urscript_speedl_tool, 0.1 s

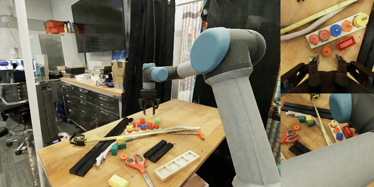R 50 350 858, 0 100 -5, -99 0 10, 43. Camera 437, 0 25 97, 100 2 0

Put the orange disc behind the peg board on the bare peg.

speedl(in_tool([-0.006, 0.000, 0.096, -0.02, 0.00, 0.47]), a=5)
rq_move(126)
